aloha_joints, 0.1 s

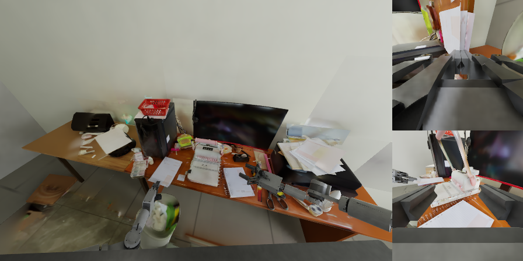R joints 103 -43 -130 -76 16 -26 36, 594 -309 146, 66 73 -17, 75 -67 0, 74. L joints 86 93 -38 -69 70 59 -6, 572 228 41, 91 -4 -41, -40 16 -90, 1. Torso joints 36. Base. Camera 97 1 845, 79 -3 -61, -3 -100 1
[1.496, 1.616, -0.667, -1.209, 1.213, 1.037, -0.112, 0.01, 1.802, -0.757, -2.273, -1.334, 0.271, -0.449, 0.629, 1.00, 0.036, 0.000, 0.000, 0.000]

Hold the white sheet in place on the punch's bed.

[1.496, 1.615, -0.668, -1.209, 1.213, 1.037, -0.112, 0.00, 1.802, -0.757, -2.273, -1.334, 0.271, -0.449, 0.629, 1.00, 0.036, 0.000, 0.000, 0.000]
